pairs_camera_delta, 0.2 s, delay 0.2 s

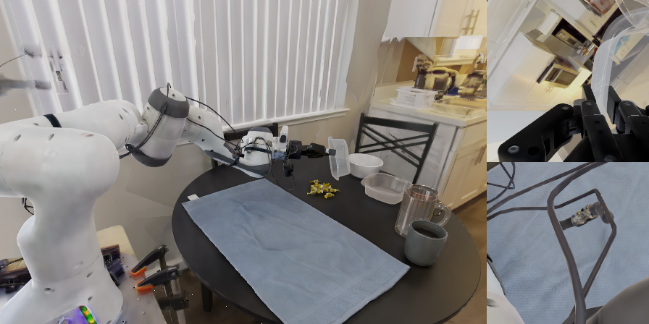R 335 -34 1034, 98 10 -18, 15 23 96, 17. Camera 582, 1 -92 -40

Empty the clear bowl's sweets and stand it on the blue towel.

position x=+0 y=+11 z=-6 rotation rx=-0.5 ry=+1.4 rz=+1.2 grip=-16
